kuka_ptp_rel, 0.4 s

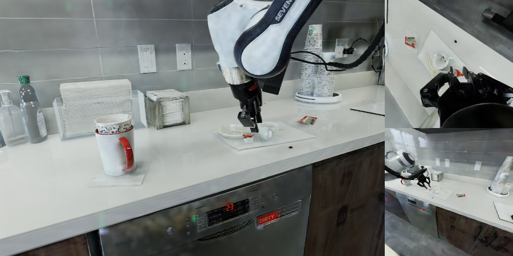R joints -4 10 9 -125 -44 138 2, 590 -26 74, 19 -44 -88, -54 70 -46, 35. Camera 33 399 286, 88 -36 -30, -39 -92 -4

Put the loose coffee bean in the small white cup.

PTP_REL {A1 -5.55, A2 -1.61, A3 -0.95, A4 -0.95, A5 19.56, A6 0.97, A7 -28.61}
GRIP(35.6)
